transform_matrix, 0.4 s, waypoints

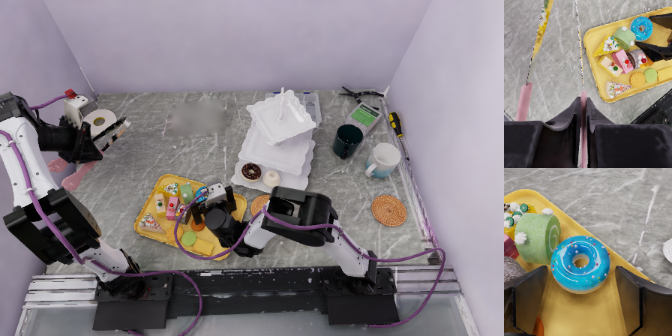R 261 119 28, 89 41 -21, 41 -91 -1, 80. L 279 376 257, 47 -52 -72, -60 -78 17, 5. Camera -192 7 941, 52 -3 -85, -3 -100 2
right matrix: 0.196 0.413 0.889 0.261 0.081 -0.910 0.406 0.119 0.977 -0.008 -0.212 0.028; gripper: 0.080
left matrix: 0.651 -0.600 0.465 0.279 -0.350 -0.781 -0.517 0.376 0.674 0.174 -0.718 0.257; gripper: 0.005

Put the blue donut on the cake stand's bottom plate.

right matrix: 0.192 0.414 0.890 0.262 0.078 -0.910 0.407 0.121 0.978 -0.008 -0.207 0.031; gripper: 0.081
left matrix: 0.651 -0.597 0.469 0.279 -0.350 -0.784 -0.512 0.377 0.673 0.169 -0.720 0.257; gripper: 0.000
